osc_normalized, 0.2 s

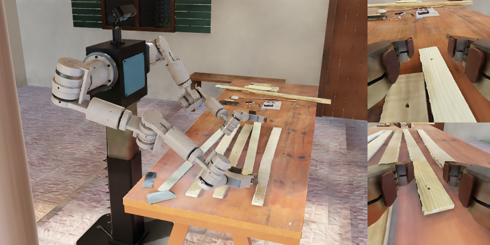R 658 -33 31, 18 92 -34, 98 -20 -3, 69. L 572 743 35, 10 93 -34, 99 -12 -4, 78. Camera 945 -1676 888, -32 88 -34, 94 34 0

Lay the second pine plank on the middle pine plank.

[0.000, 0.000, -0.004, 0.000, 0.000, 0.000, -0.39, 0.003, 0.001, -0.006, 0.000, 0.000, 0.000, -0.59]
